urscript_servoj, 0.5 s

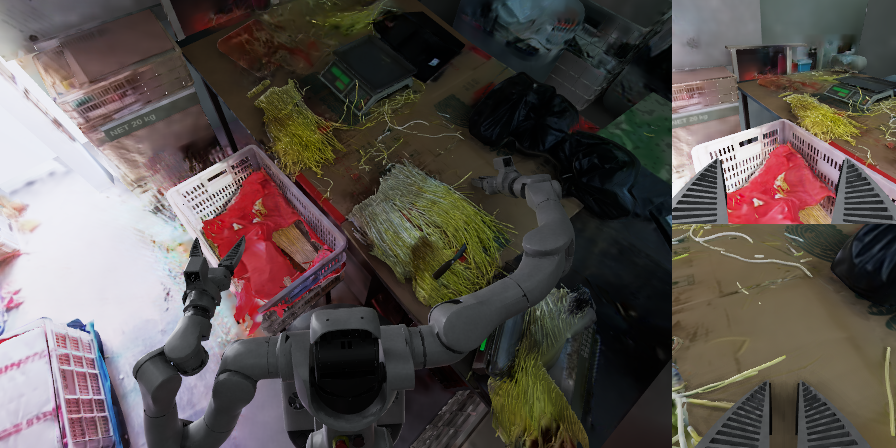R joints 61 -68 -148 -58 93 -18 31, 655 -580 20, 62 13 -77, 20 -98 0, 26. L joints 87 25 -103 -168 -145 72 44, 332 326 284, 93 -2 -37, -2 -100 1, 119. Camera -95 23 1179, 46 -2 -89, -6 -100 -1
servoj([1.0733, -1.1790, -2.5745, -1.0072, 1.6286, -0.3084, 0.5327]) # right
rq_move(199) # right
servoj([1.5253, 0.4294, -1.7956, -2.9270, -2.5345, 1.2571, 0.7654]) # left
rq_move(3) # left

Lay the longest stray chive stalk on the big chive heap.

servoj([1.0582, -1.1789, -2.5725, -1.0058, 1.6349, -0.2853, 0.5342]) # right
rq_move(247) # right
